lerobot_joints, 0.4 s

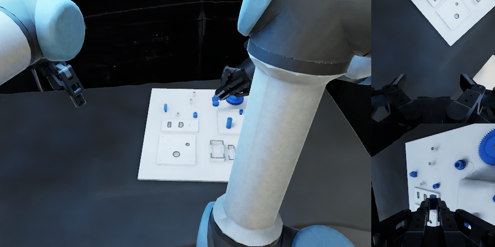R joints -210 -74 115 -116 -51 -25, 540 -223 115, 13 66 -74, -14 -73 -67, 11. L joints -206 -105 114 -102 -97 26, 395 166 294, 0 -14 -99, -80 -60 8, 85. Camera -124 0 723, 67 -11 -73, -16 -99 0
{"right_j1.pos": -209.7, "right_j2.pos": -73.7, "right_j3.pos": 115.5, "right_j4.pos": -115.7, "right_j5.pos": -50.6, "right_j6.pos": -24.5, "right_grip.pos": 13, "left_j1.pos": -206.4, "left_j2.pos": -105.4, "left_j3.pos": 113.7, "left_j4.pos": -101.9, "left_j5.pos": -97.1, "left_j6.pos": 25.8, "left_grip.pos": 100}

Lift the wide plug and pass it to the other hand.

{"right_j1.pos": -209.7, "right_j2.pos": -73.7, "right_j3.pos": 115.5, "right_j4.pos": -115.7, "right_j5.pos": -50.7, "right_j6.pos": -24.5, "right_grip.pos": 0, "left_j1.pos": -209.4, "left_j2.pos": -85.5, "left_j3.pos": 107.7, "left_j4.pos": -123.7, "left_j5.pos": -111.0, "left_j6.pos": 37.9, "left_grip.pos": 100}
